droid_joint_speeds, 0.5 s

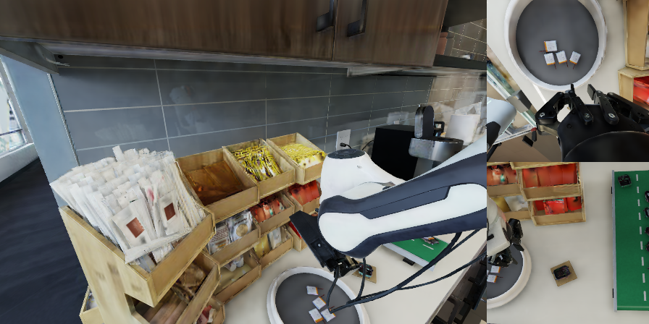R joints -46 -31 64 -153 29 137 102, 399 76 71, 5 -11 -99, 94 -34 9, 38. Camera 167 491 528, 81 -49 -32, -53 -85 -4

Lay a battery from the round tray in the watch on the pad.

[-0.12, 0.01, 0.18, 0.12, 0.09, -0.06, 0.40, 0.56]
